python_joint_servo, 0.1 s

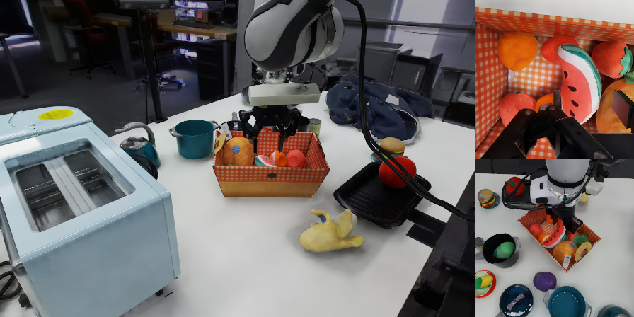R joints 2 25 -8 -111 5 136 33, 619 -59 104, 0 0 -100, 66 75 -1, 58. Camera 242 447 454, 59 -62 -52, -73 -69 0
arm.servo_j([0.039, 0.434, -0.143, -1.935, 0.088, 2.368, 0.578])
arm.gripper.move(0.058)

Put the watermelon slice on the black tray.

arm.servo_j([0.035, 0.473, -0.137, -1.930, 0.100, 2.407, 0.571])
